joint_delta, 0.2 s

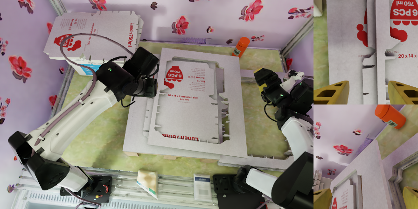R joints -29 76 40 10 -40 43, 381 -390 190, 91 23 -34, -16 -56 -81, 75. L joints -41 97 98 -63 -9 -31, 327 54 227, 45 -18 -88, -16 -98 12, 40. Camera -6 10 803, 41 1 -91, -1 -100 -2

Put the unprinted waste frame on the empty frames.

R567483544323631365504 L499506503497500500499
